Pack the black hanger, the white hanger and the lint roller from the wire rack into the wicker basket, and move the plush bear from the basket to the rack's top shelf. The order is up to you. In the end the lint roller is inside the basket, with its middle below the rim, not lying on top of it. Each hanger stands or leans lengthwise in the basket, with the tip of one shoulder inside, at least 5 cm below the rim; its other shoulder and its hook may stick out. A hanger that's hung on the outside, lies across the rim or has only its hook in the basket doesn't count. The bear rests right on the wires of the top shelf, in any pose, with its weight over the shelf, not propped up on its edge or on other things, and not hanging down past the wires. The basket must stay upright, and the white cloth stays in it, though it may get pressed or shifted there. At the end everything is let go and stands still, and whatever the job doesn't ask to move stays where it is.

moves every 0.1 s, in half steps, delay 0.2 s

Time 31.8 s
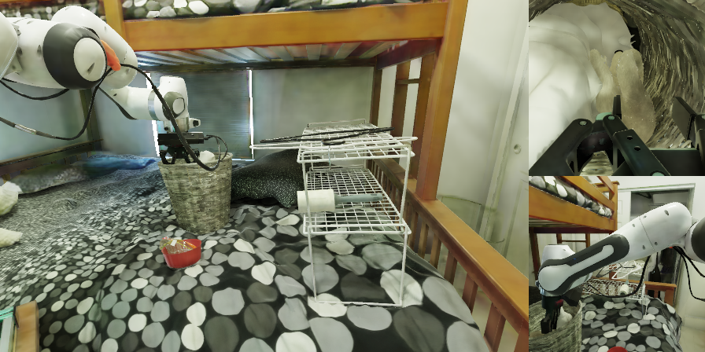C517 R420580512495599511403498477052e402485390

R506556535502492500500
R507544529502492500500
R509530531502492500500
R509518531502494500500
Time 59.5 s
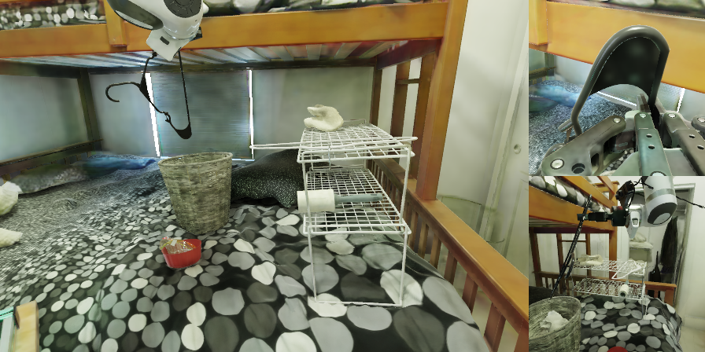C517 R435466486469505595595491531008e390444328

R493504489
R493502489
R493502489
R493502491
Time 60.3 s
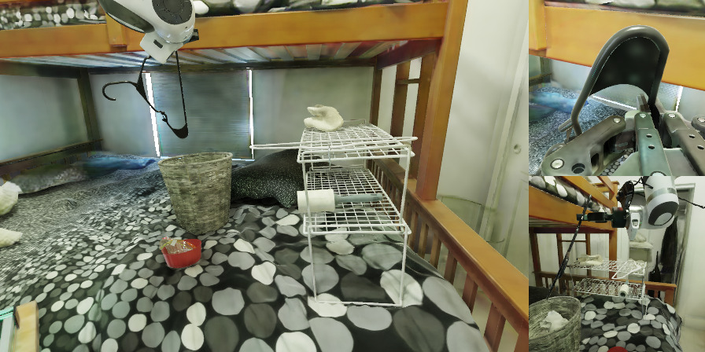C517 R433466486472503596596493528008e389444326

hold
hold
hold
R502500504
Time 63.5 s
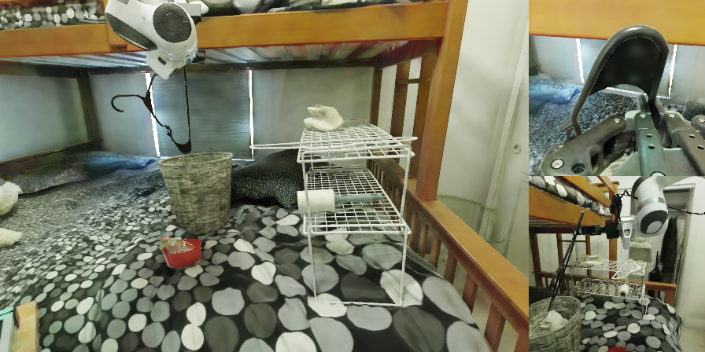C517 R438480493480511597598503519008e391445335

R529558546484516520492
R535566548482518520492
R528552541486514517492
R527556543486514517492
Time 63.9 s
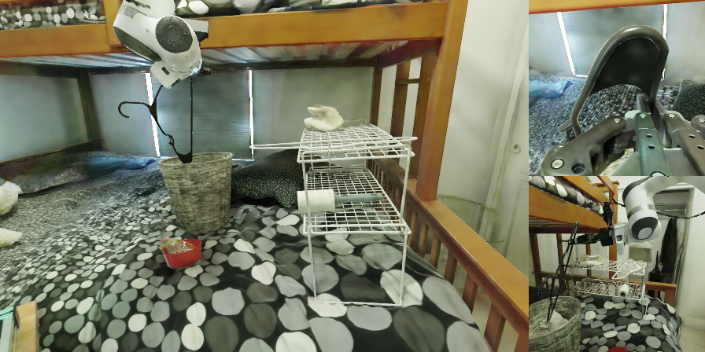C517 R442490499486517597599512512008e392447343

R531560546484516518492
R535568550482518520492
R528554541486516517492
R527558545484514516492
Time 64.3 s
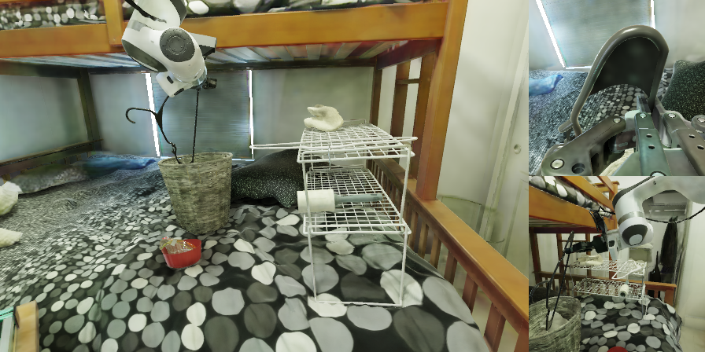C517 R445500505491524597598520504008e393450351

R529562546484516516492
R533568550482516516492
R526554541485512512492
R525558545483512510492
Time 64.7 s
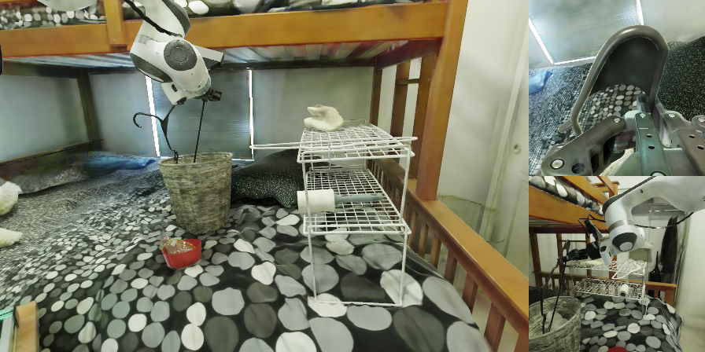C517 R449509511496530595596527496008e394454359

R527562547481512510492
R528570551479514512492
R523556543483510510492
R525560545483510508492
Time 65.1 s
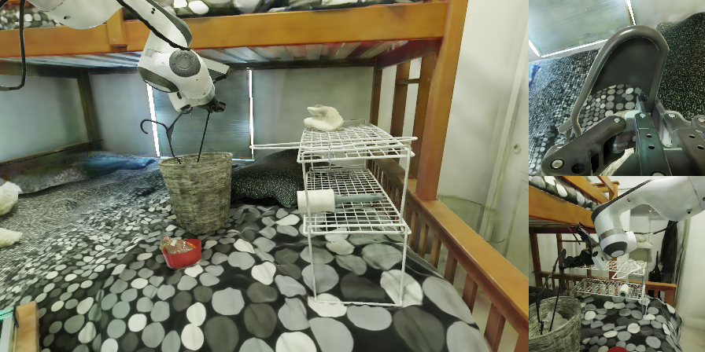C517 R451519517499538592594532488008e395459367

R527564547481512508492
R529570550479512508492
R523556543483510506492
R525558545483510506492
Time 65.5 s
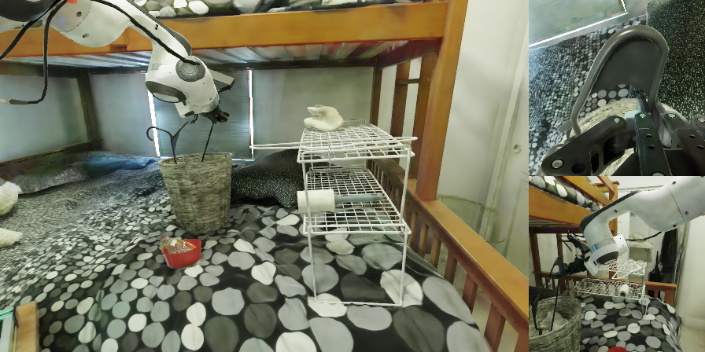C517 R454530523500547589592534482008e396465375

R529562548481512506492
R531566550479512506492
R525556543483510504492
R522552541485508504492
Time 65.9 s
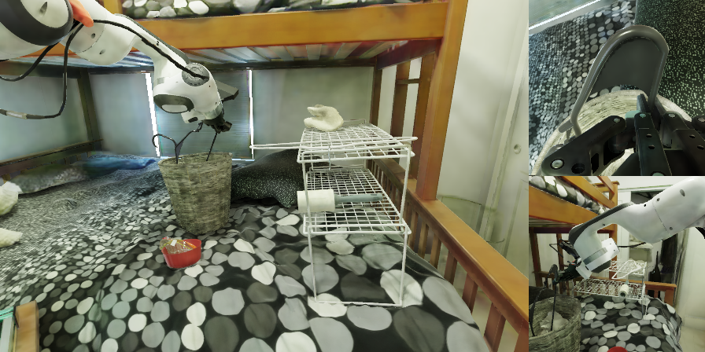C517 R455540529502555584590535475008e396473383

R522544535487506505492
R523536531487506505492
R521532525487504505492
R520526520490504503492
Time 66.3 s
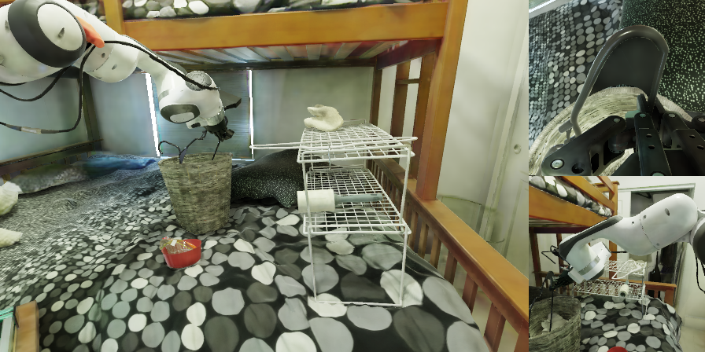C517 R457548534504560580588535469008e396481389

R518522516492502503492
R517520512492502503492
R515518510492502503492
R515516508490502503492
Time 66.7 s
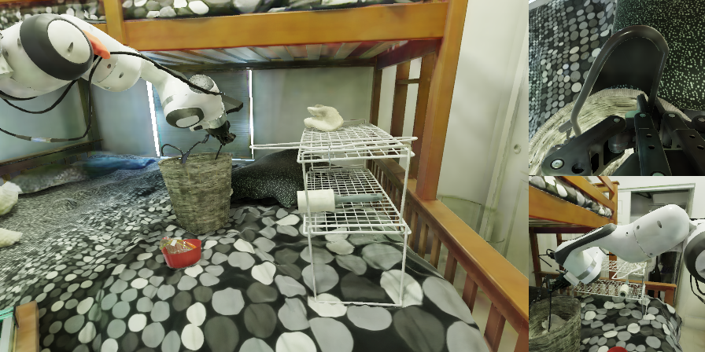C517 R458552537505563578588535466008e396487393

R515516508490502503492
R515512506492502501492
R514510502494502501492
R514506498494502501492
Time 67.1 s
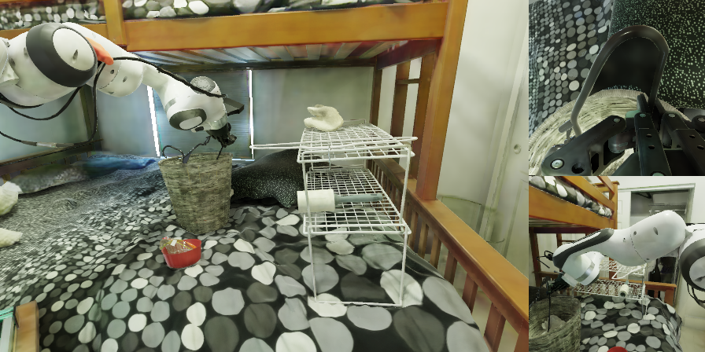C517 R458555539505565576587535465008e397490394

R515502496
R515500496
R515500496
R513500495
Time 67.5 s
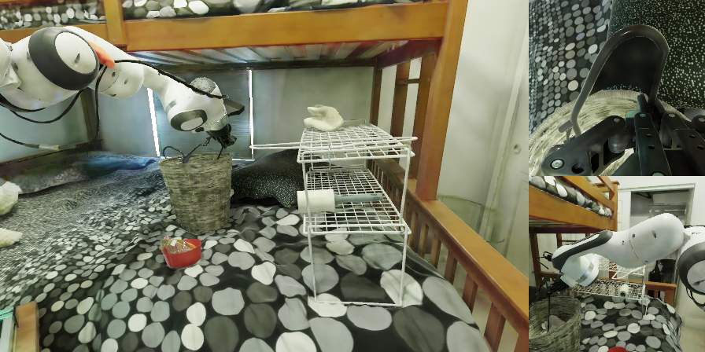C517 R458555540505565576587535465008e397492395

R511502495
R506502497
R504502496
hold
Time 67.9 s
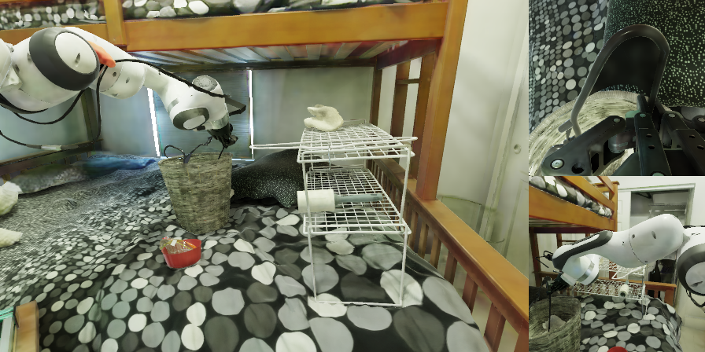C517 R460555540505567574586534463008e397492395

hold
hold
R502502498500500500528
R500502498500500500528
R500502498500500500527
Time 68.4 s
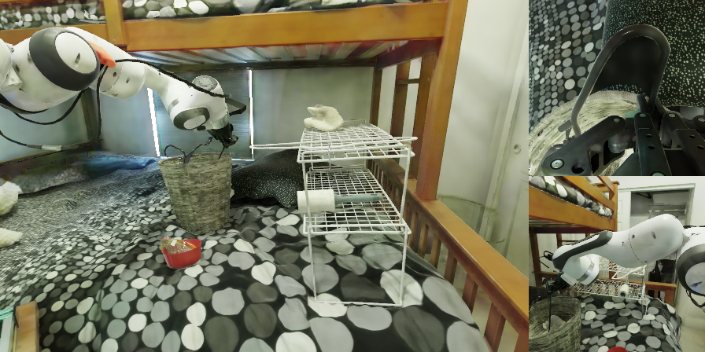C517 R460555539505567574586534463008e397492395

R498500500502500500518
R494498501502500500509
R494498501
R494498501
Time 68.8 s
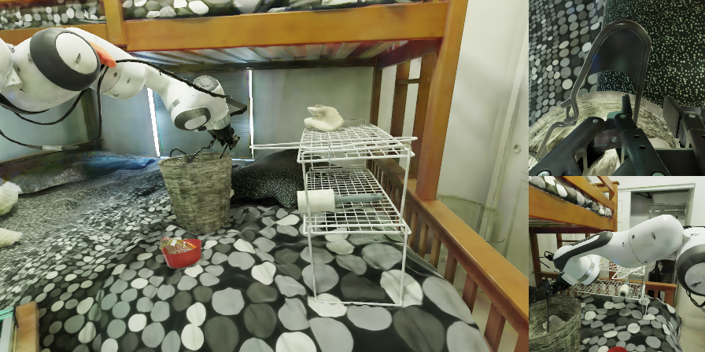C517 R461556539506567574587534463036e398492395

R494498501
R494498501
R496498502
R498496500
hold
R499470470508500499500
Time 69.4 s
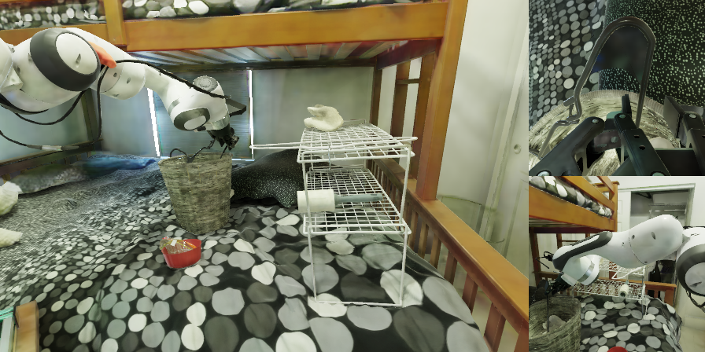C517 R460556539505567574586534463036e397492395

R497444441514500498500
R492424407517496496500
R487412380515492496500
R487422368507486491500
